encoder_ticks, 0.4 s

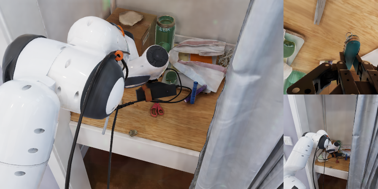R joints 4 44 9 -97 51 163 -85, 743 172 74, 39 40 -83, -73 68 -2, 20. Camera 59 -275 877, 56 37 -74, 55 -83 0
2099,2553,2151,942,2633,3905,1086,20

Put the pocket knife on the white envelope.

2152,2587,2134,1031,2535,3796,1115,0
